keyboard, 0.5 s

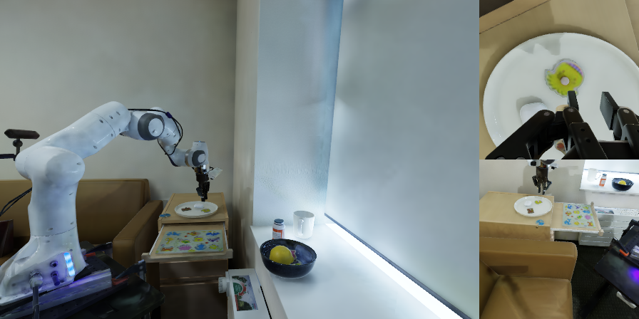R -211 414 1372, 5 99 10, -30 11 -95, 31. Camera 506, 0 13 99, 100 0 0

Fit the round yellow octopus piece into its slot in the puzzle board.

> d1 f9 w1 x1
